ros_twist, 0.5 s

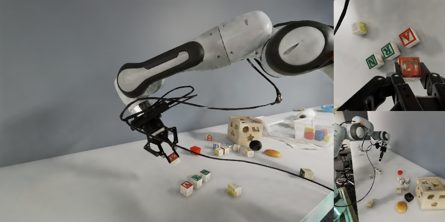R 523 214 101, -54 -25 -80, 39 77 -50, 30. Camera 142 590 372, 73 -66 -19, -67 -74 1

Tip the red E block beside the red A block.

twist: {linear: {x: -0.092, y: 0.107, z: -0.076}, angular: {x: 0.87, y: 0.37, z: 0.51}}
gripper: {position: 0.000}
